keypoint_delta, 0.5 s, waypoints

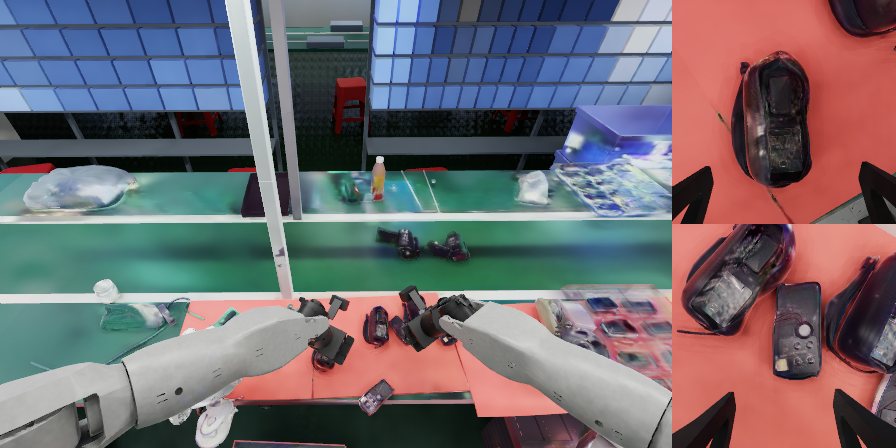R 204 789 474, -25 91 35, 82 0 58, 61. L -23 783 433, 16 95 26, 86 -1 -51, 89. Base. Camera 869, 0 66 76, 100 0 0

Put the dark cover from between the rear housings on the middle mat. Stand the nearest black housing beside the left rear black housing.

R506516504498502498507501502 L498493506501500506500499504
